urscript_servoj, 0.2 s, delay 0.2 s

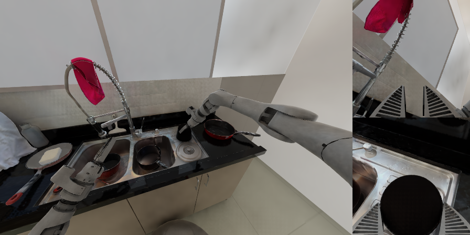R joints 27 -31 -75 -71 70 -60 9, 719 -50 64, 40 37 -84, 67 -74 -1, 109. L joints 89 10 -29 -108 -64 -6 -57, 425 354 209, 85 -31 44, -50 -74 44, 34. Base. Camera 51 26 559, 87 0 -50, 0 -100 0
servoj([0.4738, -0.5462, -1.3101, -1.2338, 1.2168, -1.0534, 0.1570]) # right
rq_move(23) # right
servoj([1.5454, 0.1710, -0.5032, -1.8899, -1.1141, -0.1036, -0.9996]) # left
rq_move(183) # left
set_base([0.000, 0.000, 0.0000])

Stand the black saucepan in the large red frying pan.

servoj([0.4738, -0.5441, -1.3117, -1.2312, 1.2114, -1.0534, 0.1577]) # right
rq_move(0) # right
servoj([1.5457, 0.1711, -0.5034, -1.8910, -1.1144, -0.1036, -1.0000]) # left
rq_move(180) # left
set_base([0.000, 0.000, -0.0001])
